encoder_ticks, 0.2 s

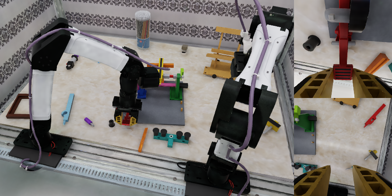R joints -16 66 77 -78 -11 -24, 234 -335 247, 41 7 -91, 18 -98 0, 35. L joints -57 108 74 -66 12 -69, 122 30 51, -26 5 -96, 18 -98 -10, 28. Camera -433 -181 755, 69 17 -70, 23 -97 -1
1872,2795,2919,1165,1928,1771,35,1399,3281,2890,1302,2185,1266,28

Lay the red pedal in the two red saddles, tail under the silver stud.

1872,2795,2919,1165,1928,1771,36,1392,3282,2886,1308,2161,1260,0
